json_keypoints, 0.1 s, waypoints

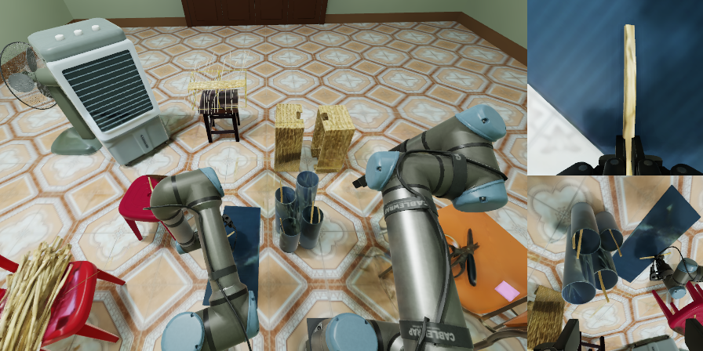R 370 -290 767, 26 38 -89, -60 78 16, 87. L 525 275 19, 0 0 -100, -76 -65 0, 8. Camera -79 -6 1315, 65 2 -76, 1 -100 -2
{"right": {"points": [338.4, -336.2, 872.7, 401.7, -332.0, 757.7, 337.6, -248.0, 775.3]}, "left": {"points": [525.4, 274.9, 139.3, 514.6, 265.5, 19.3, 535.6, 283.6, 19.2]}}

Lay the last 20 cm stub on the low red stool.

{"right": {"points": [338.4, -335.9, 872.8, 401.9, -332.1, 757.7, 337.5, -247.6, 775.3]}, "left": {"points": [522.7, 273.1, 147.5, 514.5, 266.6, 27.6, 529.7, 279.8, 27.5]}}
